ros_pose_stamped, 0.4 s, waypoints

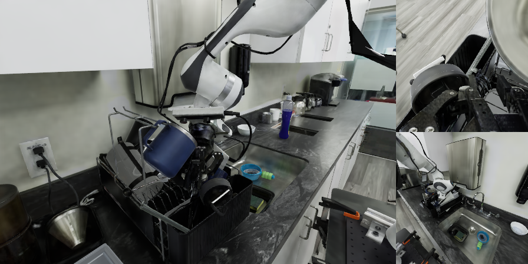R 488 236 185, -33 75 -58, 94 33 -10, 31. Camera 241 564 472, 54 -77 -34, -82 -57 -1
pose: {position: {x: 0.4878, y: 0.2357, z: 0.1852}, orientation: {x: -0.532, y: -0.712, z: -0.226, w: 0.400}}
gripper: {position: 0.0313}

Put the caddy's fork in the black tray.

pose: {position: {x: 0.4832, y: 0.2340, z: 0.1876}, orientation: {x: -0.530, y: -0.712, z: -0.228, w: 0.400}}
gripper: {position: 0.0314}
